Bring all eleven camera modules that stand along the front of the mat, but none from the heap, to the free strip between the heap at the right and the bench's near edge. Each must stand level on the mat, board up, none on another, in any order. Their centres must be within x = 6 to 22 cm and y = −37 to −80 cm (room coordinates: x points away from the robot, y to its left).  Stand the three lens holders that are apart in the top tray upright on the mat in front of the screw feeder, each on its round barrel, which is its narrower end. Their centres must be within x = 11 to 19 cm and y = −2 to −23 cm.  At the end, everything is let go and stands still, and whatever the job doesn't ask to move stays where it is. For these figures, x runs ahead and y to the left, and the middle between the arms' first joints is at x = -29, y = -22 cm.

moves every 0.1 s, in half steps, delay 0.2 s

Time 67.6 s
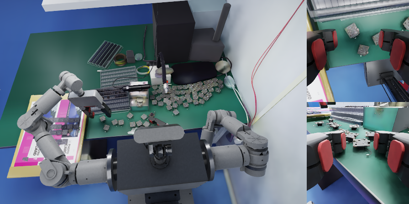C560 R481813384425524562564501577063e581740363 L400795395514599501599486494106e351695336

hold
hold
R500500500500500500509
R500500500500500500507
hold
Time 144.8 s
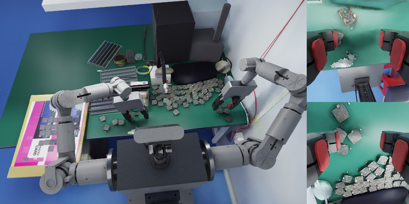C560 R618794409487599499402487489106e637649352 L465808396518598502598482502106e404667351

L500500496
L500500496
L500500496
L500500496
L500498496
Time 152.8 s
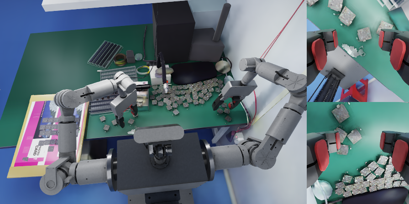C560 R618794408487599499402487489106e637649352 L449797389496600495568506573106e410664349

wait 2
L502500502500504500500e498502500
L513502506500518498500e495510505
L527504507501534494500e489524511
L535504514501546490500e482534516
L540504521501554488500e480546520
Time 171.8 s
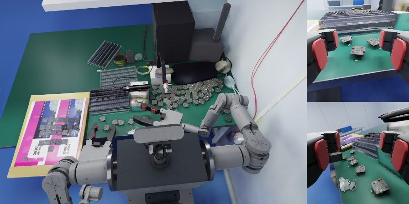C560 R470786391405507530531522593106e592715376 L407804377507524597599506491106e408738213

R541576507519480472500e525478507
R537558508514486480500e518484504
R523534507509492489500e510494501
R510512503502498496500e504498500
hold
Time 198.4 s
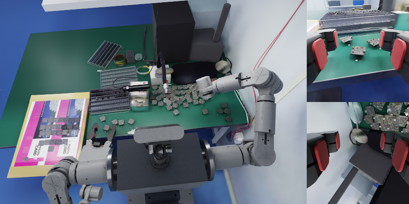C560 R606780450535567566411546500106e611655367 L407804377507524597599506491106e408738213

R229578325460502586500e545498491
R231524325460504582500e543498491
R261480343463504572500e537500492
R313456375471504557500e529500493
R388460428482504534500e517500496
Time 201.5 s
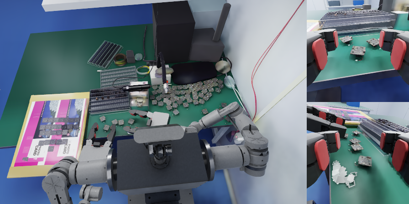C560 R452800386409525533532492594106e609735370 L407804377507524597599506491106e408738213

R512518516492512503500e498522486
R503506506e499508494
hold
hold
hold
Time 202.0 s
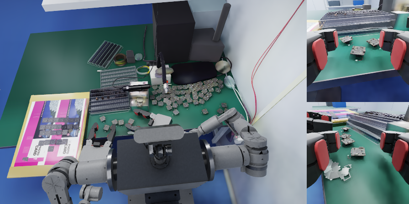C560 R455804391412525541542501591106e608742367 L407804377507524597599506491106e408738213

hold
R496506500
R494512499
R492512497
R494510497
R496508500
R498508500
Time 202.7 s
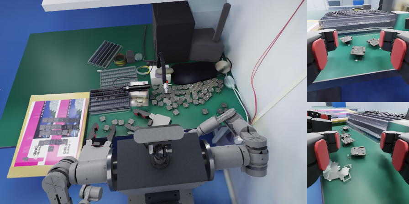C560 R453806391412525541542501591106e606743366 L407804377507524597599506491106e408738213

R500510500
R500510500e490498501
R500508500e488496503
R500504500
R500504500
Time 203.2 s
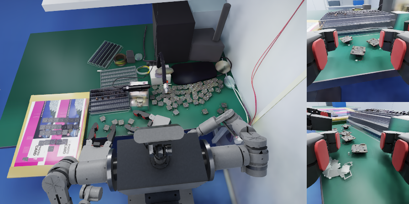C560 R453809390412525540542501591106e605744365 L407804377507524597599506491106e408738213

R500506500
R500506500
R500504500
R500504498
R500504498
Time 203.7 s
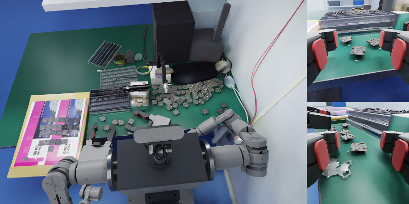C560 R453810391412525541542501591106e604744365 L407804377507524597599506491106e408738213

R500506500
R500504500
R500504500
R498504500
R500504500
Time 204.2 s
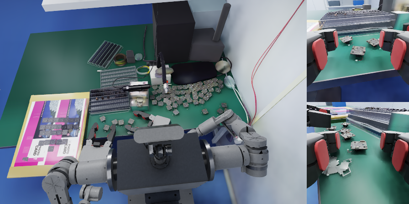C560 R453811391412525541542501591106e604744365 L407804377507524597599506491106e408738213

R500504500
R500506500
hold
hold
hold
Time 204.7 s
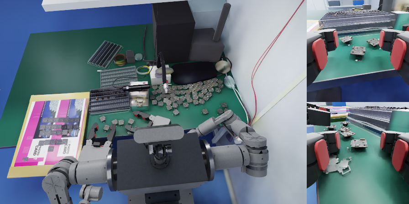C560 R453812391412525541542501591106e603745365 L407804377507524597599506491106e408738213

hold
R498500500500500502471
R498502500500500500471
hold
R498504502500500500516
R496502500500500502460
R498500498500500500460
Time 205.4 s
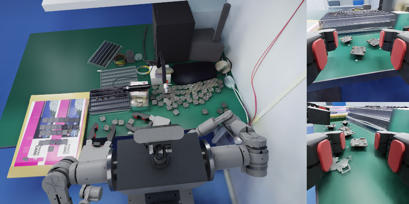C560 R453813391412524541542501591075e603745364 L407804377507524597599506491106e408738213

R500500500500500500466
R500502502500500500480
R500502500500500500492
R500502500500500500494
R500502500500500500494
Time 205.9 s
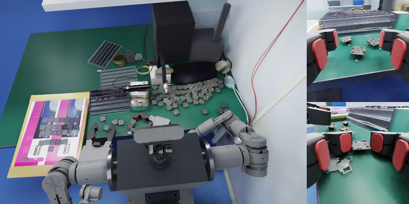C560 R452813391412524541542501591017e603745365 L407804377507524597599506491106e408738213

R500500500500500500494
R500474500
R500448500
R500436502
R502434504
R502462504
R502492502
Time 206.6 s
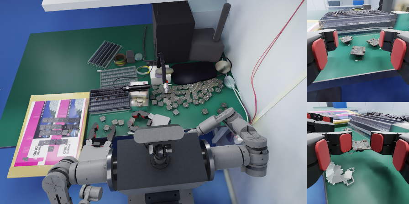C560 R452800390412524541542501591017e605741367 L407804377507524597599506491106e408738213

hold
hold
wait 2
R506500499500502502494e504506496
R526500499500508504494e516522486
R555500498499516508494e531538473
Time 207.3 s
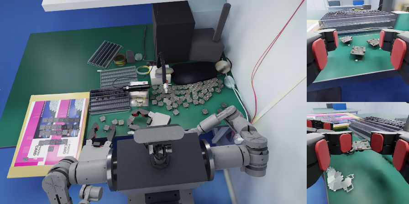C560 R453799391412524541543501590017e608741367 L407804377507524597599506491106e408738213

R581500499499522510494e543550459
R607500498497528512494e554556448
R629500499495534511495e560556439
R647502499495536507495e562552431
R657502500495538505495e563544429
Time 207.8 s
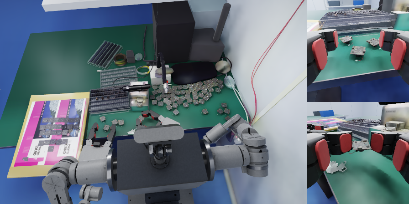C560 R476798390422517560561508579017e618751357 L407804377507524597599506491106e408738213

R655504500494536503495e556534432
R639504498494532501495e549524441
R611504495496524500495e536516454
R569504496498514498495e523508473
R525502497e507504489
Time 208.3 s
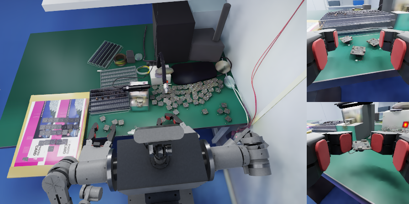C560 R513799390442519579581513557016e631760342 L407804377507524597599506491106e408738213

R506500501
hold
hold
hold
R519502508498508500495e501504494
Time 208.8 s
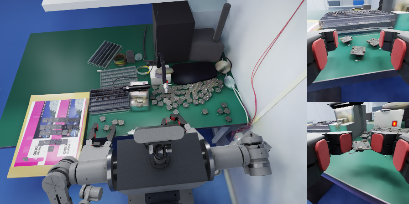C560 R517799389444519581583512555016e634761338 L407804377507524597599506491106e408738213

R577508531496524500495e509508479
R649516552496542498495e523510462
R711522553496556496495e530512449
R752522536495564491495e535510442
R767516509495564487495e533508439
R746506483498558486495e531504445
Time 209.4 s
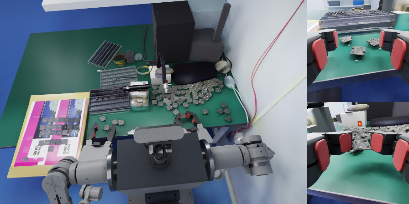C560 R559802400481523595598510517016e638763330 L407804377507524597599506491106e408738213

R697498469500546486496e521504456
R622496474501528490496e513500473
R546498487500510496496e505500489
R508500497
hold
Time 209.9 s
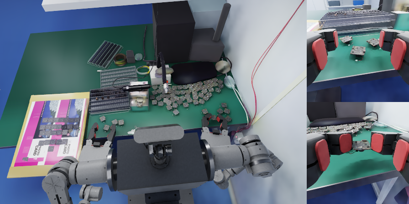C560 R602803395517524596598501483015e644764320 L407804377507524597599506491106e408738213

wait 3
R498510500
R500522500
R500524500
R500524500e486504514
R500526500e484504518
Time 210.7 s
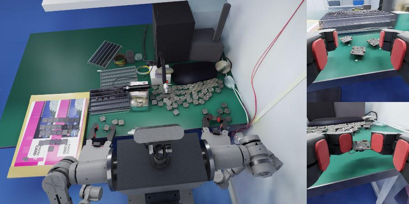C560 R602806395516523596599501483015e643765320 L407804377507524597599506491106e408738213

R502524500
R500516500
R500510500
R500506500
R500506500e490500515
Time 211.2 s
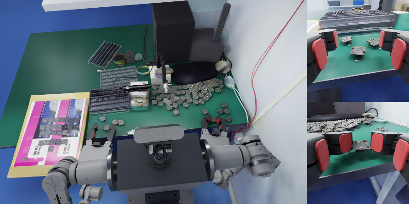C560 R602810396516523596599501483015e641765321 L407804377507524597599506491106e408738213

R500504500500500500540e488500517
R500498500500500500540
R500494496500500500540
R500492496500500500532
R500486496500500498518
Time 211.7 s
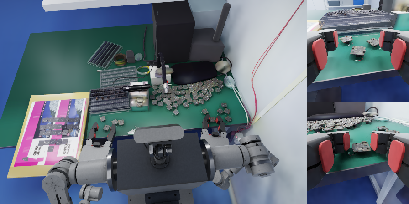C560 R602811395516523596599501483061e640765323 L407804377507524597599506491106e408738213

R498482496
R498466496500500500508
R500452496500500500508
R502446500500500500527
R500444500500500500538
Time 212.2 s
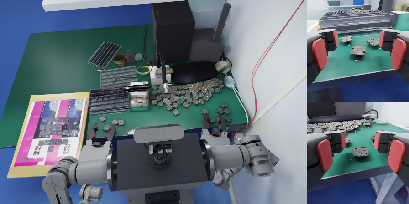C560 R602804394516524596599500483067e640765323 L407804377507524597599506491106e408738213

R500466500500500500508e509498489
R502492500e510500483
hold
hold
hold
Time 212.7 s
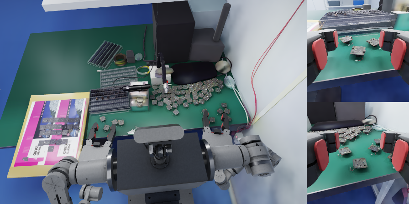C560 R602796394516523596599501483106e641764325 L407804377507524597599506491106e408738213

R494496503502500502500e498500504
R477490509503496508500e492498515
R454482517506490517500e490492533
R435472525507484523500e486486547
R418464527509480529500e483480558
R408454527510476533500e478474568
R401448523508472535500e477464576
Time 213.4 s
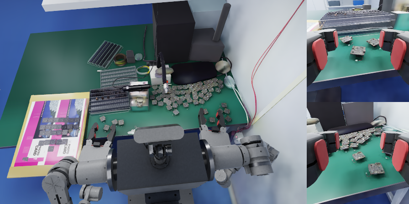C560 R589791399502520598598518494106e638761333 L407804377507524597599506491106e408738213

R401444519508470533500e475454580
R406444511506468533500e475446580
R415446506503466529500e479434580
R427450502501464524500e479424576
R444456499500466520500e480418570
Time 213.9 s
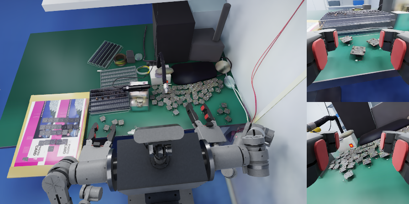C560 R563777402469510595585547523106e632748353 L407804377507524597599506491106e408738213

R464464500498470514500e483416558
R480470500497474510500e484414550
R496476504495478505500e487414543
R509478511496482502500e490414535
R518482514494486499500e493420525
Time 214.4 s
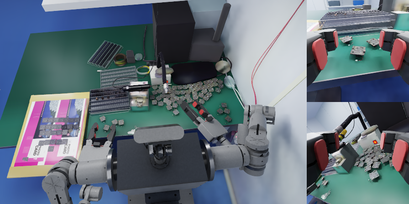C560 R554768402444507582569559542106e628727368 L407804377507524597599506491106e408738213

R522482517496490500500e496430520
R522484515498494498500e497446512
R521490511e497460508
R513494508498498498500e500474504
R505498505e498484502
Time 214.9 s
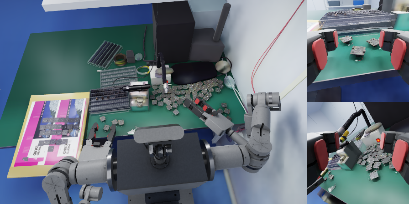C560 R559764405437511577566560546106e627711373 L407804377507524597599506491106e408738213

hold
hold
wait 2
R487504492498494500500e494496503
R457516471494480497500e477478509
R428534441487464490500e456454515
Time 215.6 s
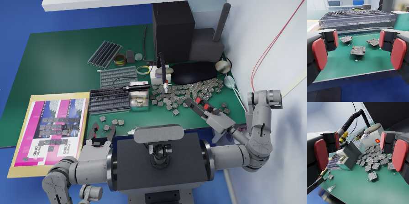C560 R559765405436512575565560546106e624706374 L407804377507524597599506491106e408738213

R421554414482452480500e436428517
R445574399482446468500e424406511
R500596401481446454500e413392500
R569604426483452438500e407380485
R638592470491464426500e407374469
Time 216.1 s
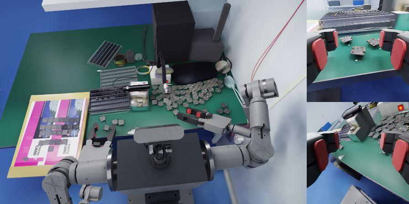C560 R546782383417540539556555562106e609688375 L407804377507524597599506491106e408738213

R697564517499478421500e415382454
R721522552505490424500e424398447
R713482571512498433500e434416444
R677460567514504447500e451438452
R610466543508504469500e471464468
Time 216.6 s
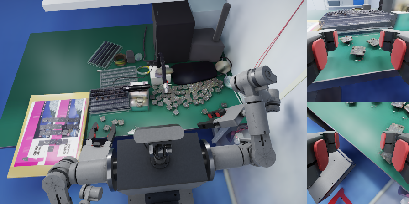C560 R599794389461588527570509571106e589661366 L407804377507524597599506491106e408738213

R540484517503502488500e489486489
R506496503
hold
hold
hold
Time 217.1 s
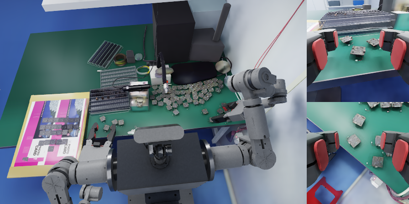C560 R609791393470590530571500570106e584655361 L407804377507524597599506491106e408739213

L500506504
L499512506
L501512506
L502510504
L500508502
L498510500
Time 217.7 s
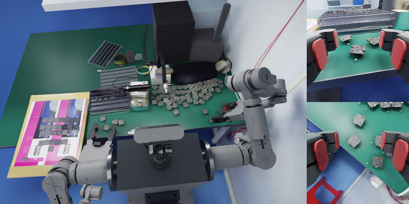C560 R609791393470590530571500570106e584655361 L408806378508524597599506491106e408740214

L500510500
L500508502
L500506502
L500504500
L500504500
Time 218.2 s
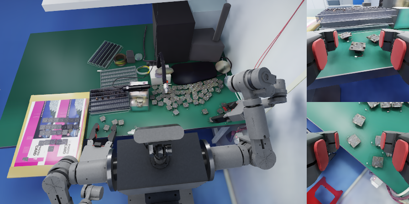C560 R609791393470590530571500570106e584655361 L407809378507524597599506491106e408742215

L500504500
L500504500
L500504500
L500504500
L500504500
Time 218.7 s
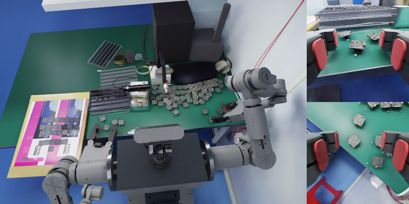C560 R609791393470590530571500570106e584655361 L408810378508524597599506491106e407742215

L500504500e488502501
L500504500e488502501
L498506500
L500504500
L500504502
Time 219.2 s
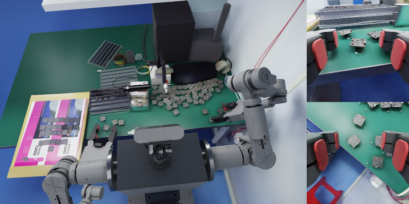C560 R609791393470590530571500570106e584655361 L407811378507524597599507491106e406743215

L500504502
L500504500
hold
hold
hold
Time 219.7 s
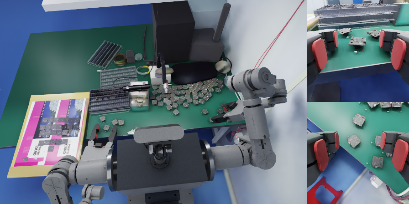C560 R609791393470590530571500570106e584655361 L407812378507524597599507491106e406743216

hold
L500500502500500500464
L500500502500500500464
L498502502500500500505
L498502504500500500507
L500500502500500500460
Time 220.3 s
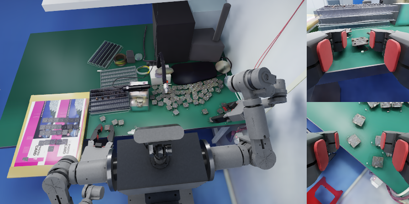C560 R609791393470590530571500570106e584655361 L407812378507524597599507491075e406744216

L500500500500500500460
L500502500500500500466
L500502500500500500492
hold
hold
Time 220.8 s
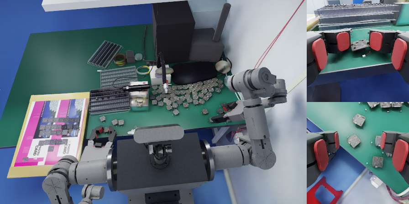C560 R609791393470590530571500570106e584655361 L407812379507524597599507491014e406743216

L500502500
hold
L500474500
L500448500
L500438500
L500434500
L500464498
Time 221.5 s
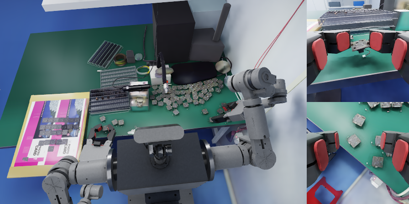C560 R609791393470590530571500570106e584655361 L407803379507523597599507491013e406741214

L500494498
hold
hold
hold
L525498509502504498497e491510507
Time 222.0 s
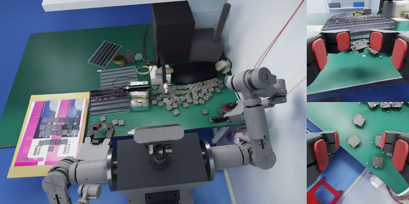C560 R609791393470590530571500570106e584655361 L406798379507523597599507491013e405740214

L587492534509516489497e475540525
L660482557518530480497e455574553
L712476561523540478497e440594582
L734480548522548482497e429598606
L719498524519550490497e425588622
L677522505514546498497e429568625
